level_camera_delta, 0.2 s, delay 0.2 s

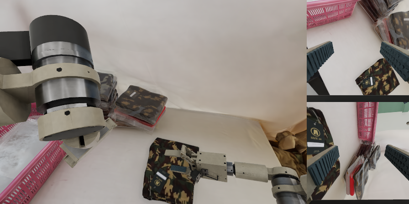R 52 466 285, -90 29 32, -28 -96 9, 76. L -173 348 271, -30 78 54, 64 -26 73, 76. Base. Camera 627, 0 60 80, 100 0 0

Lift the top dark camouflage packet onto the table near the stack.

R500500500500500500500 L500500500500500500500 B520505494
